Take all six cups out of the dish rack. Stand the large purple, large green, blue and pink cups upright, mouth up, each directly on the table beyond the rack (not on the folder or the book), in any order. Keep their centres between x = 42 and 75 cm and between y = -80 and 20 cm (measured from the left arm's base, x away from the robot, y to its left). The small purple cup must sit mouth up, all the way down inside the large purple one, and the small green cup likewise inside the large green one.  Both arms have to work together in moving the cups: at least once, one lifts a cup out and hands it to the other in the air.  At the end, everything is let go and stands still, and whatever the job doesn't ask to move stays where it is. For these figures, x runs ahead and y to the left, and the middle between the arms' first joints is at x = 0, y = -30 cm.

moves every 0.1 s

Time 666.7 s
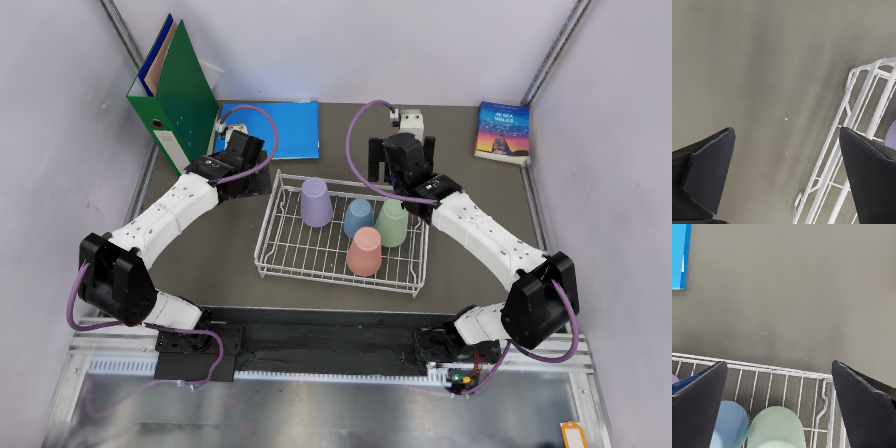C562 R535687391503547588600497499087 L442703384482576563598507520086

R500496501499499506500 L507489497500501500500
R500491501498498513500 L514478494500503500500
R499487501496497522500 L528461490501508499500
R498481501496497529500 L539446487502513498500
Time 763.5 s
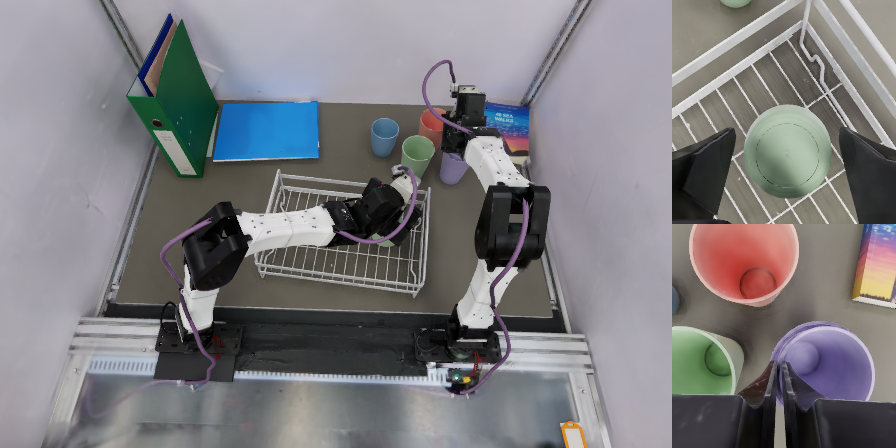C562 R576709422508569572600497492005 L535714368553560561575501434086

R499500500
hold
hold
R500500500500499500514 L500498500500500500460
R500500500500500500510 L500498500500500500460
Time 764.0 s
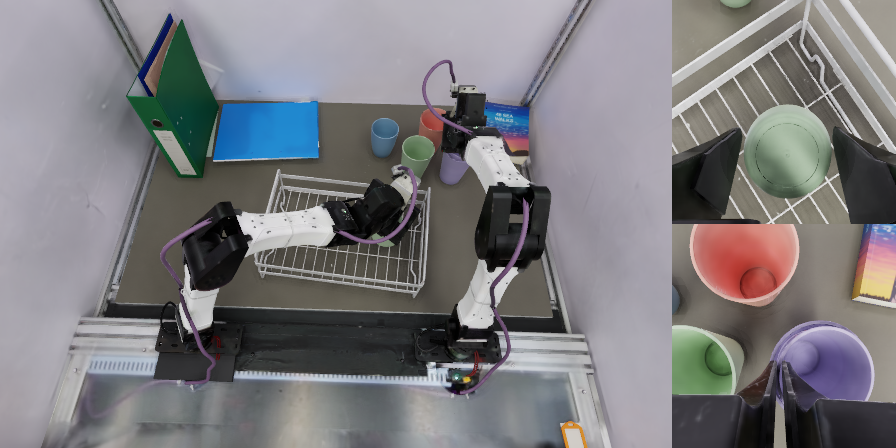C562 R576709422508569572600496492010 L535714368553560561575501434071

R500490501500500500509 L498488499499500502460
R500480501 L496478498499500503460
R498464500500500502500 L497456498499500502460
R496449501501500504500 L500436499499500500460
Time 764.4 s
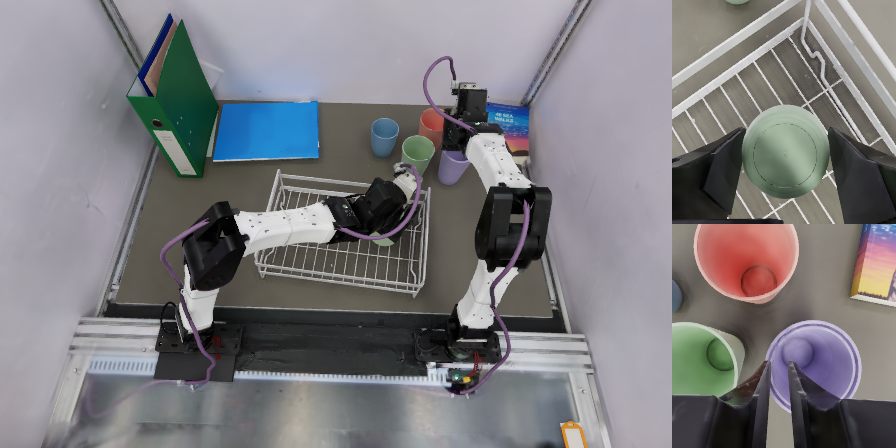C562 R576705421507570571600497493015 L535710368551562560575502434068

R491446499501500512500 L498426505498498491490
R486451493500500520500 L493426509497496484490
R480461487498500528500 L483442513492493476490
R476467484497500534500 L479450519489491470490
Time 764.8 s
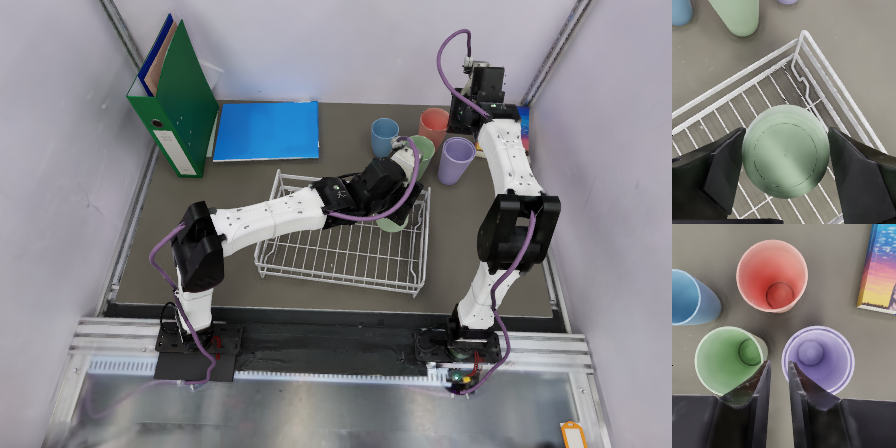C562 R573690421496568574599512494015 L534692370556557560577490437068

R469467485497499537500 L477456525488489465490
R464464485498499539500 L479460525488489462490
R461460486499498540500 L483459523488490459490
R460459486500498540500 L485456523489490457490
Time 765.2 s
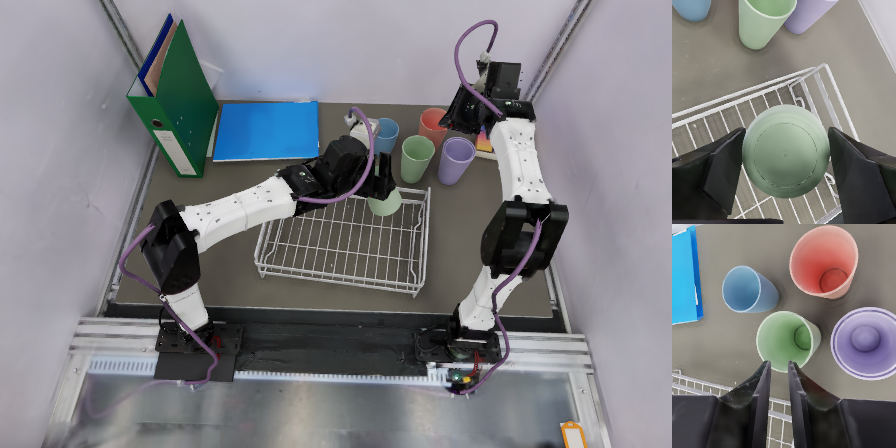C562 R565682417474563573590543494015 L525686379562549562579460453068

R459459487500498540500 L485453524489490456490
R459462487500498540500 L484450525490490456490
R458467488499498540500 L482450526491490456490
R459468489499498541500 L481451525491490456490
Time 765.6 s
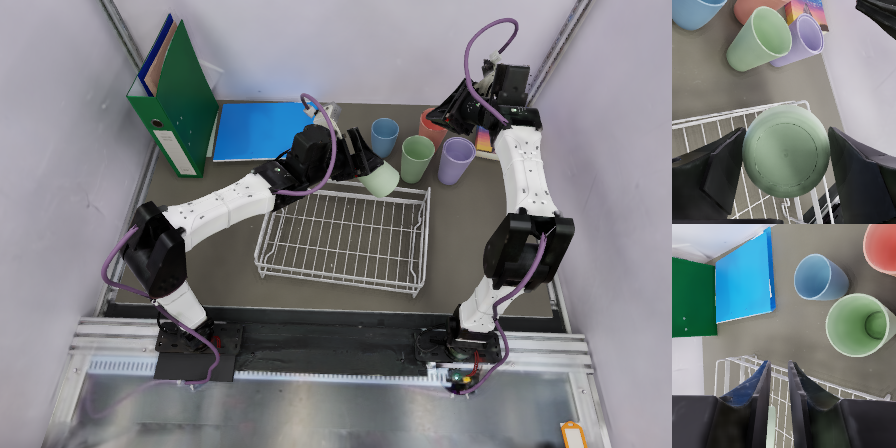C562 R554673412453550573570572495015 L518680388566536566565430472068

R459466491500498541500 L479453525492490456490
R459464492501498540500 L478453525492490456490
R458462493502498540500 L476453525493490457490
R454461493503497540500 L474453525493490457490
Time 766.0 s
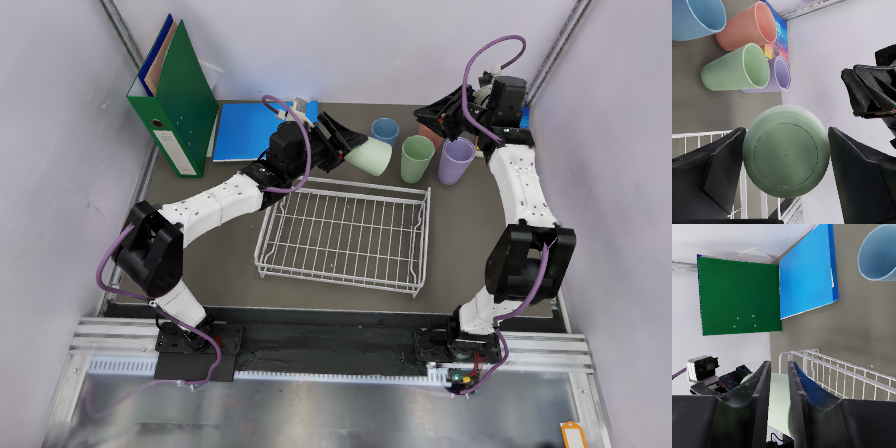C562 R544667408440531574540591494015 L510676397565522572540409492068

R454463494503497538500 L474455524494490459490
R457464495503497535500 L474459522495491462490
R462467498504498527500 L476465521497493470490
R466471499504499520500 L476473520499496477490
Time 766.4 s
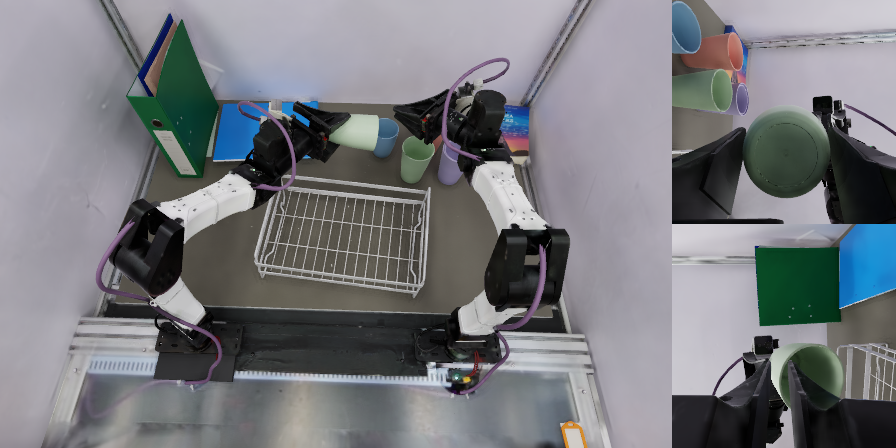C562 R532661406432512572512599496015 L503669405561510579512401504068

R477477501504500513500 L484479514501498485490
R489484503503501508500 L491487508502500491490
R497491505501503505500 L499493502502502495490
R500496505500503504500 L501495501502503497490
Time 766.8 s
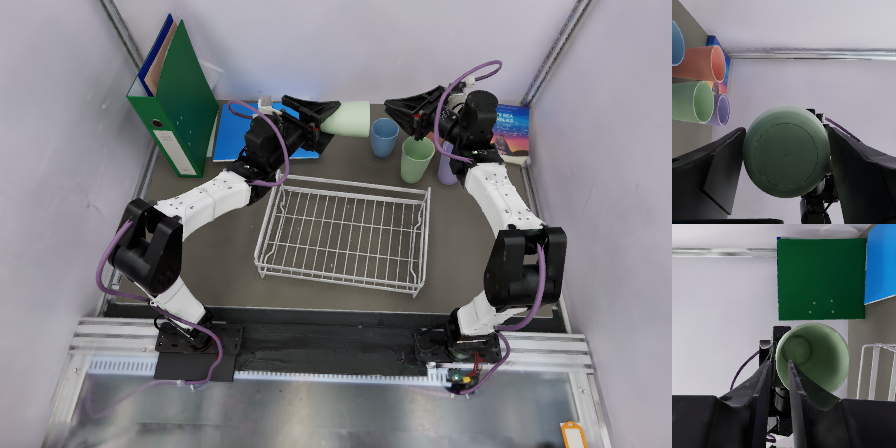C562 R527657406430505571505600498015 L499666408559506581503400504068

R499498505500503503500 L501497500502503498490
R499498504500502502500 L502497500502502498490
R499499504 L501498501
R498500503
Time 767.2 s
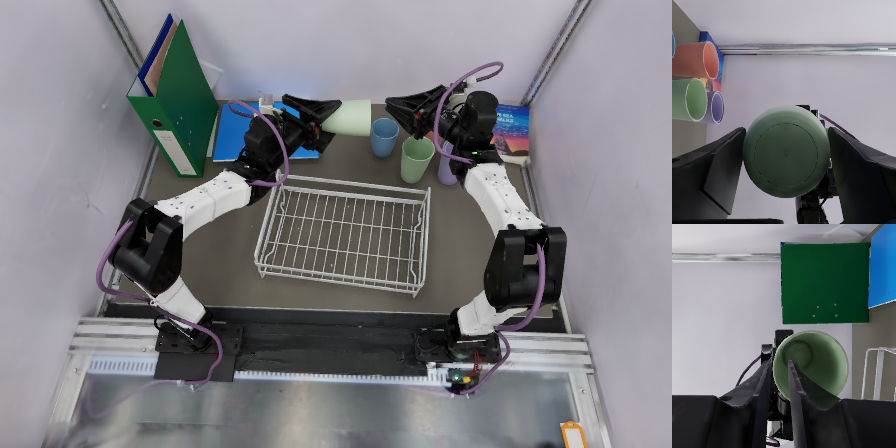C562 R528656406431503572504600499015 L500664407560503580501400503068

R498501502 L499502502
R498501501 L499503501
R499502501 L498502501
R500503502
